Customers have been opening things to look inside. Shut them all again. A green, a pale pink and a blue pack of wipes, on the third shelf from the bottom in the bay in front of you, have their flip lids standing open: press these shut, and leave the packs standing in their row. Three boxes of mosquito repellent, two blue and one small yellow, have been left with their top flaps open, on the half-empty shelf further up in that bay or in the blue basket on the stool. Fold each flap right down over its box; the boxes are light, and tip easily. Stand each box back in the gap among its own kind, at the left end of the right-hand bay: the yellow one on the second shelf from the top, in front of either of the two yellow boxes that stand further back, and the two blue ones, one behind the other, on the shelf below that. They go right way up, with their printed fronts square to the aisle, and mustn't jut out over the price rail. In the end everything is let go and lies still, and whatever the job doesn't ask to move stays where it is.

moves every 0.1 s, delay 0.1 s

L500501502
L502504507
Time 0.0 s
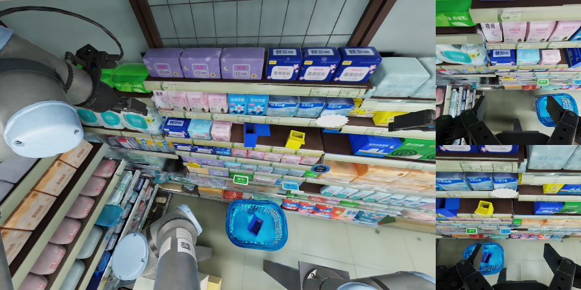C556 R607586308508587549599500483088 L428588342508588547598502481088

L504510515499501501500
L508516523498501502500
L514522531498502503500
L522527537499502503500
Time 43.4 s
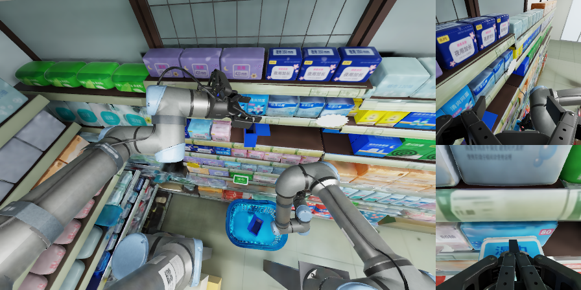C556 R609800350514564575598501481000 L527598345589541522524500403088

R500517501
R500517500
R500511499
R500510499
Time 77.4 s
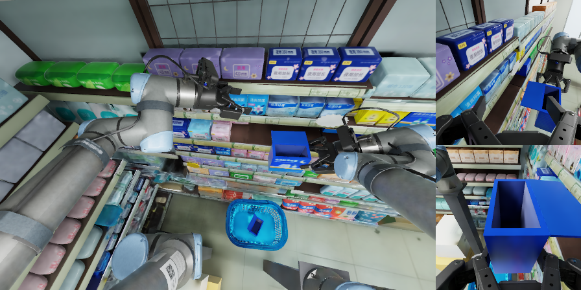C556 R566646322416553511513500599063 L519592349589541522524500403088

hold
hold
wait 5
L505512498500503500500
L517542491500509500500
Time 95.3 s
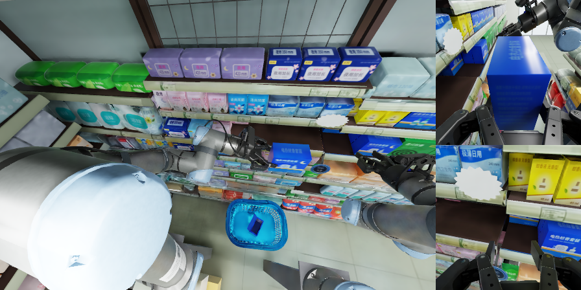C556 R635654328500546589600498500056 L547646325591539487485500401063

R531520477504512501500
R525516478503511501500
R520513481502509501500
R515509485502507500500
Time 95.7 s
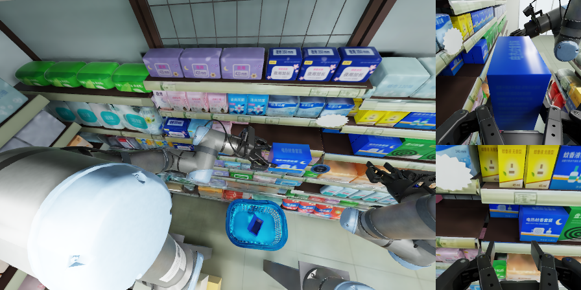C556 R646660320513542590599500486056 L547646325591539487485500401063

R509506491501504500500
R504503496
hold
hold
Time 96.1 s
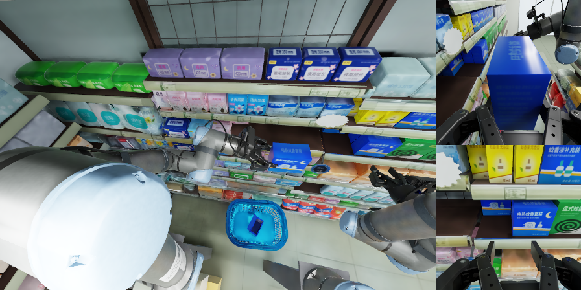C556 R649662317517541589598500481056 L547646325591539487485500401063

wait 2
L503502502
L511506507500500502490
L523513514500499505490
L536519521501499508490
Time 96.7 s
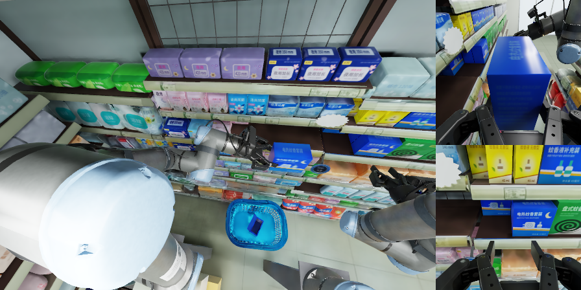C556 R649662317518541589598500481056 L549647326590541487486500401063

L549526526502497508490
L561531528502496508490
L573536527502493506490
L582537522502491504490
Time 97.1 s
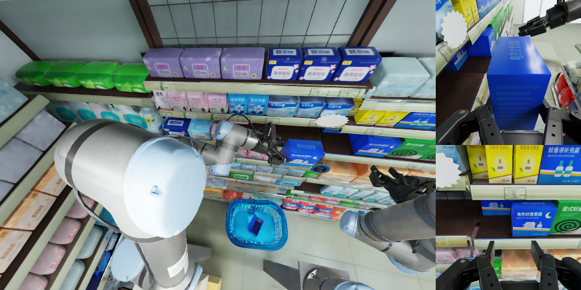C556 R649662317518541589598500481056 L567656335587549491490501401063

L588539515503490501490
L590538505502489498490
L588537496501489495490
L581533487500489493490
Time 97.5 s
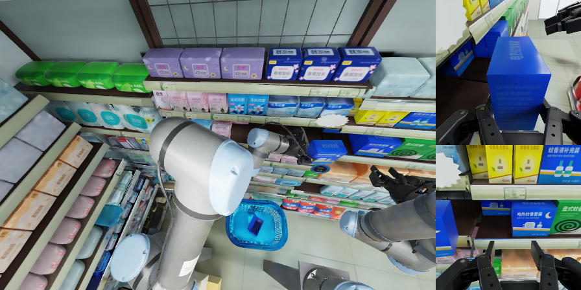C556 R649662317518541589598500481056 L599670340586550504502504400063

L570529481499490491490
L557524478498491491490
L541518480498494492490
L525511486498496495490
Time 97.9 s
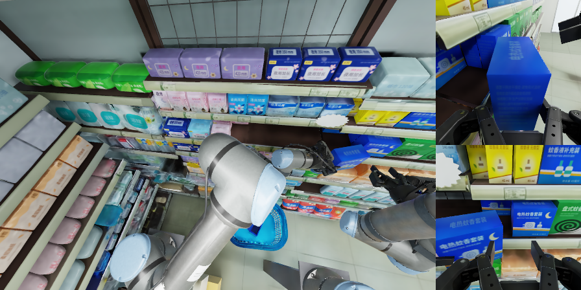C556 R649662317518541589598500481056 L623679334590541514515502401063

L511505493
L503502498
hold
hold
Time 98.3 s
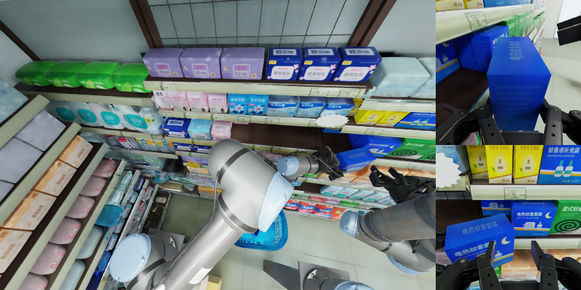C556 R649662317518541589598500481056 L627681332591538516517500402063

hold
R499502503 L502501505
R498504506501500500500 L503501511
R497506508 L505501516
R498507508502500500500 L504501517
R498505505 L503501511
R499506506 L502501511
